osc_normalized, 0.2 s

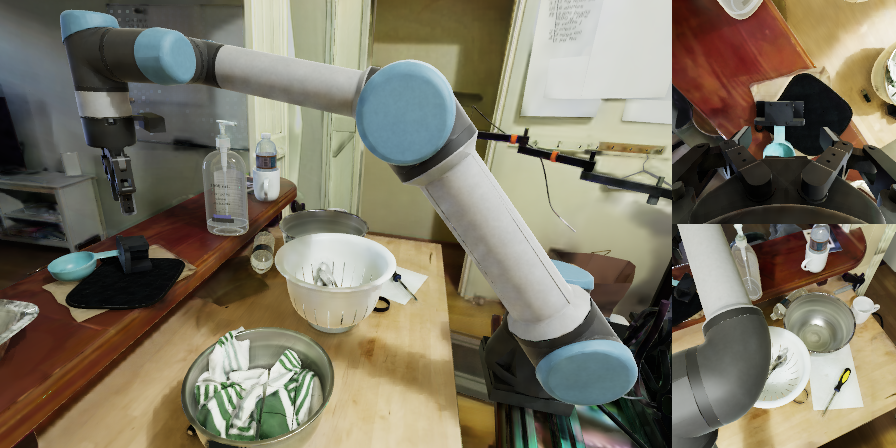R 775 111 292, 0 0 -100, -78 63 0, 85. Camera 267 619 517, 19 -91 -38, -97 -23 4

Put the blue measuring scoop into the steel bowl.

[0.008, 0.003, -0.001, 0.000, 0.000, 0.000, -1.00]
